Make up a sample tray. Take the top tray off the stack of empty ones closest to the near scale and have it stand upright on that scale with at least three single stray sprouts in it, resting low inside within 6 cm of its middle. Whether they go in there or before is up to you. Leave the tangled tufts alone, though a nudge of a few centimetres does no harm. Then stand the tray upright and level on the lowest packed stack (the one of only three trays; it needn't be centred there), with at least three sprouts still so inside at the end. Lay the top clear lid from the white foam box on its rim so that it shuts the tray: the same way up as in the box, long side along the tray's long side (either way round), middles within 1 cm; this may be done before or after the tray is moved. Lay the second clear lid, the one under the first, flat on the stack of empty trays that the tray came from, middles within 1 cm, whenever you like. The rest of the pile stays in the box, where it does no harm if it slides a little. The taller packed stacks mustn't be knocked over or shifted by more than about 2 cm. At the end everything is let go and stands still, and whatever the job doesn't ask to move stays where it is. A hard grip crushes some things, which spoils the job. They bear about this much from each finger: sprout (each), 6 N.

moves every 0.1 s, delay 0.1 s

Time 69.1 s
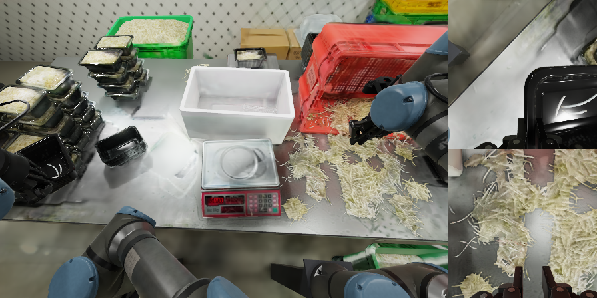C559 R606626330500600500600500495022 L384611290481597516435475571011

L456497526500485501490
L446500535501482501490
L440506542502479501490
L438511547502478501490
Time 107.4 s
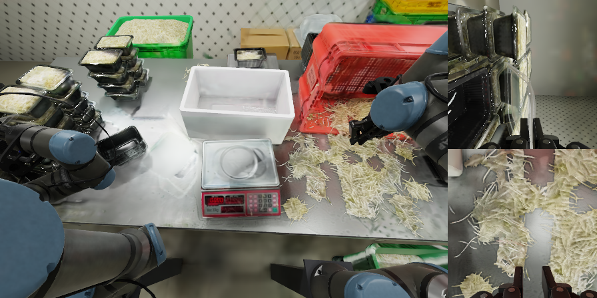C559 R606626330500600500600500495022 L336600324404514524487401503006

L499506502
L499507503
L499506502500499500494
L499506502
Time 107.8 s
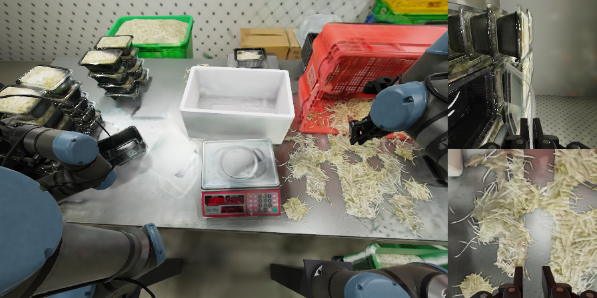C559 R606626330500600500600500495022 L336602325404514524487401504006

L499505502
L499504503
L499504502
L499503502
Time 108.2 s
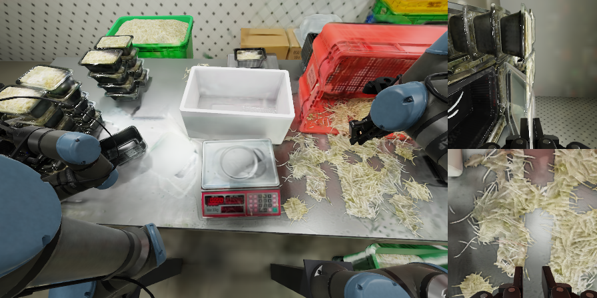C559 R606626330500600500600500495022 L336604325404514523486401504006

L500503501
L500502501
L500502501500499500494
L500502502
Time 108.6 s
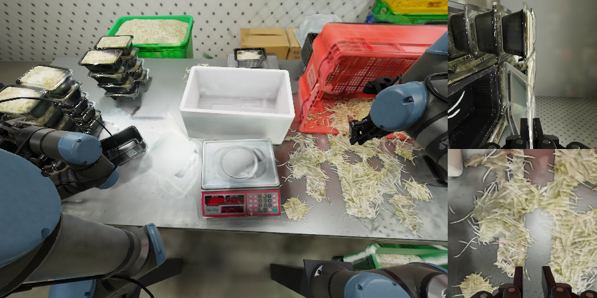C559 R606626330500600500600500495022 L336605326404514523487401503006

L500502502
L500501502
L500501502
L500502502
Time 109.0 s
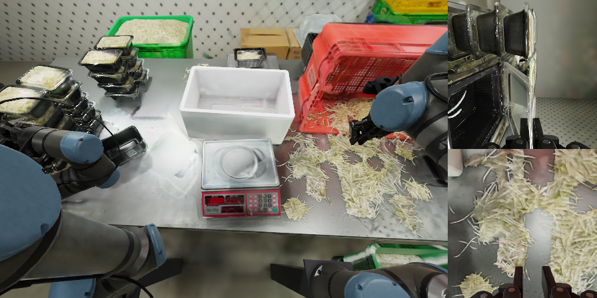C559 R606626330500600500600500495022 L336606326404514522486401504006

L500502502
L500502502
L500502502500499500494
L500501502
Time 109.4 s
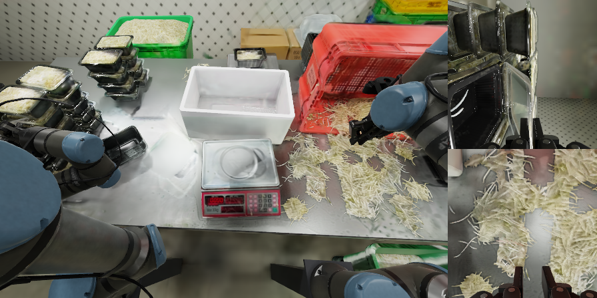C559 R606626330500600500600500495022 L336607327404514522486401504006

L500501502
hold
hold
hold
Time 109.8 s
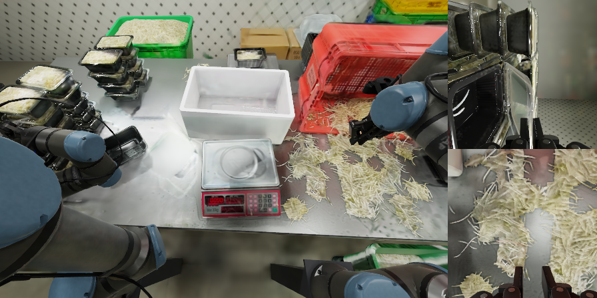C559 R606626330500600500600500495022 L336607327403514521486401504006

hold
L500499500501500500514
L500499500
L500498500500500500508
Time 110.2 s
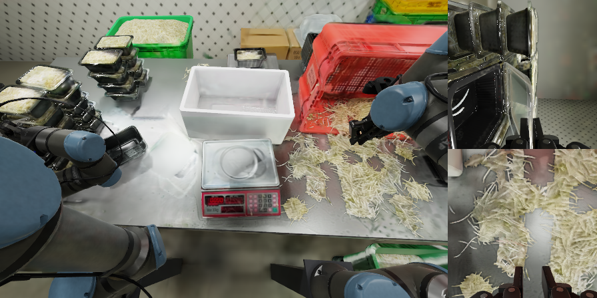C559 R606626330500600500600500495022 L336607327403514522486401503016

hold
L501504500
L503510500500501499500
L504514499
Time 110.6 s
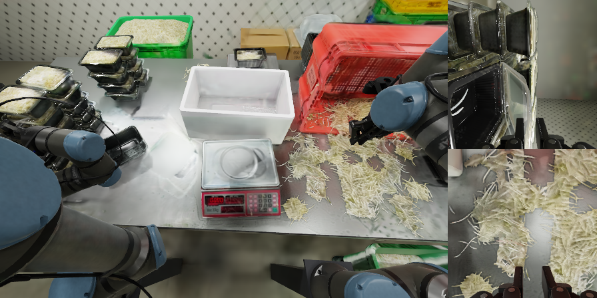C559 R606626330500600500600500495022 L336607327403514522486401503014

L503511499500501498500
L502510499500501498505
L502510500499501498505
L502511499499501499505
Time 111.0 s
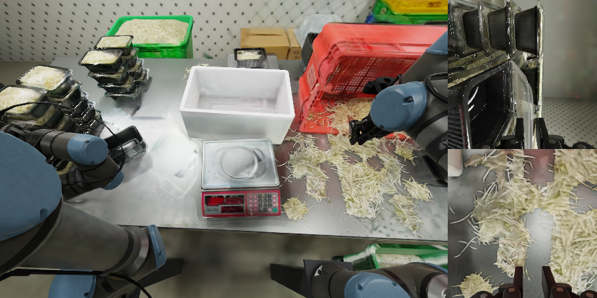C559 R606626330500600500600500495022 L337611327404516523484401503017

L502510499
L502509499500501499500
L502507500
L502506500
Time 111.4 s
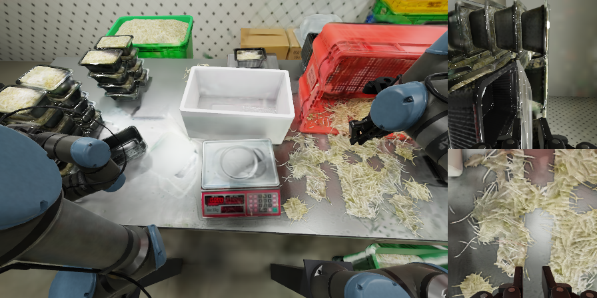C559 R606626330500600500600500495022 L337614327404517524483401504019

L501506499
L501506499
L501506499499501499500
L502505500
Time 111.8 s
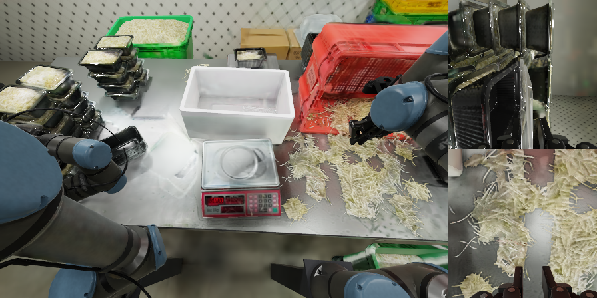C559 R606626330500600500600500495022 L338616327405517524483402504019

L502505499
L501504499
L501504499
L500504500
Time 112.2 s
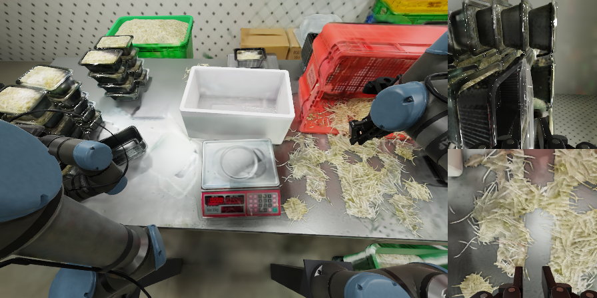C559 R606626330500600500600500495022 L338617327405518525483402505019

L501504500
L501504499500500499500
L501504499
L500503499
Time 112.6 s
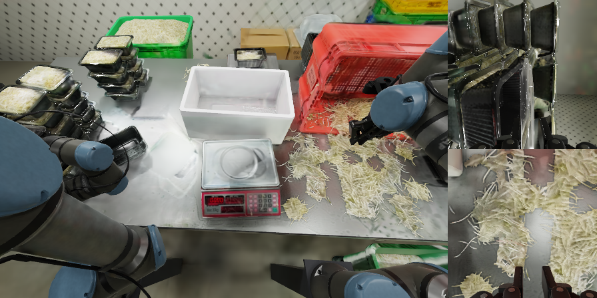C559 R606626330500600500600500495022 L338618327405519525482402505019

L500502500498501494505
L499502500497502488505
L499501499496502483506
L499502499495501483500
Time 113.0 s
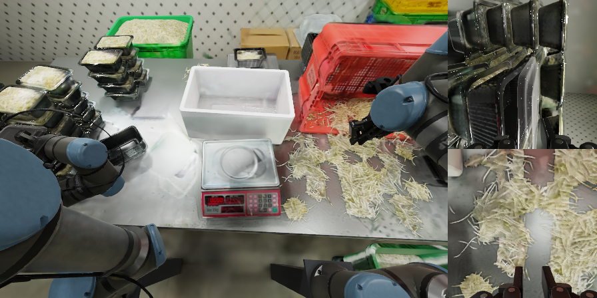C559 R606626330500600500600500495022 L338619327408528526473404508024

L499501500495501483500
L499500501495501484500
L498500500496502483505
L499500500496502484505
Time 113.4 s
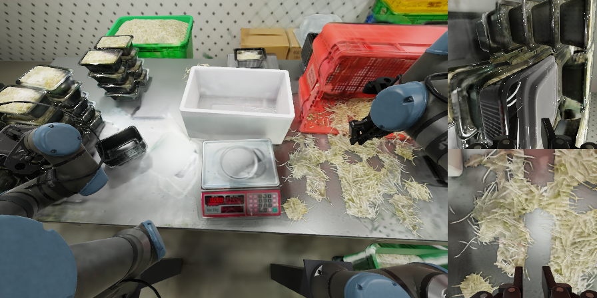C559 R606626330500600500600500495022 L338620327416549524454413515025

L499500500498501489500
L500499500499500496500
hold
hold
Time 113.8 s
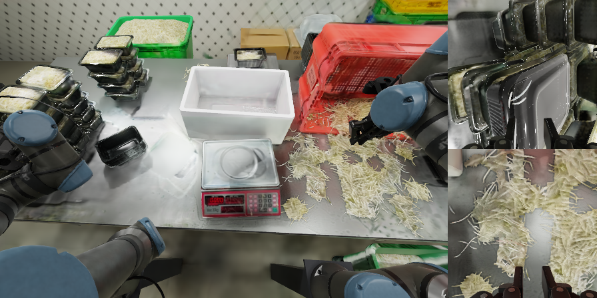C559 R606626330500600500600500495022 L338620327423559524444419517030

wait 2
L502501500
L504501500500500499500
L505501500
L504501499
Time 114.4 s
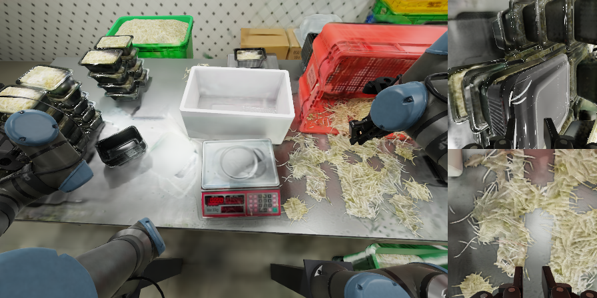C559 R606626330500600500600500495022 L338620327423559524444419517030

L504500500500500499500
L503500499
L503500499
L502499500
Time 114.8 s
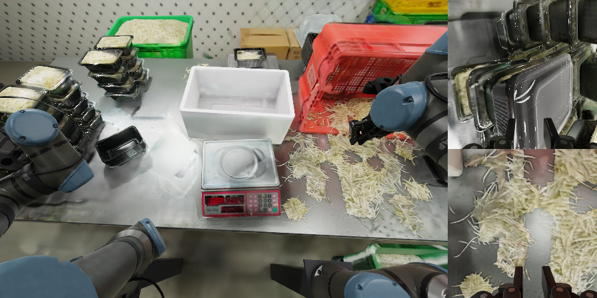C559 R606626330500600500600500495022 L340620327424560524443420518030

L503499500
L503500500499500499500
L503500500
L503499500
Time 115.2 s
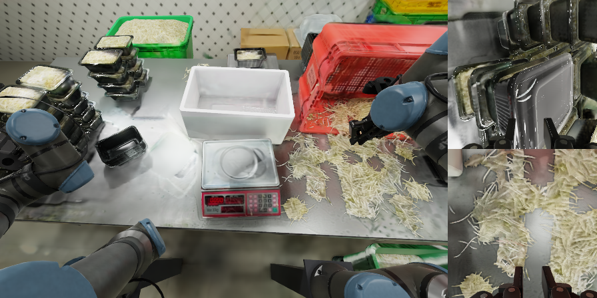C559 R606626330500600500600500495022 L341620327424561524442420518030

L503499500
L503499499
L502500499
L503500499500500499500
